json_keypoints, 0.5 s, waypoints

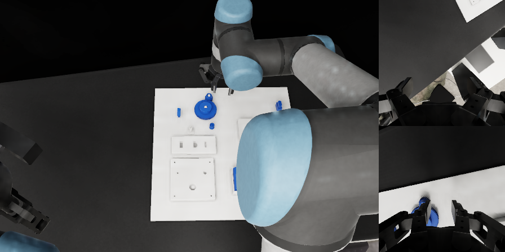R 661 -185 62, 0 0 -100, -39 -92 0, 34. L 331 249 317, 0 -2 -100, -66 -75 2, 85. Camera 116 16 900, 47 -9 -88, -20 -98 0
{"right": {"points": [660.6, -185.5, 182.2, 671.7, -160.6, 62.3, 650.6, -210.3, 62.2]}, "left": {"points": [330.7, 251.8, 436.6, 296.0, 209.9, 317.6, 365.6, 288.0, 315.8]}}

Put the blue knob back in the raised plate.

{"right": {"points": [667.5, -150.2, 173.1, 679.9, -125.9, 53.1, 656.0, -174.4, 53.0]}, "left": {"points": [330.7, 251.5, 436.4, 295.9, 209.7, 317.3, 365.5, 287.7, 315.5]}}
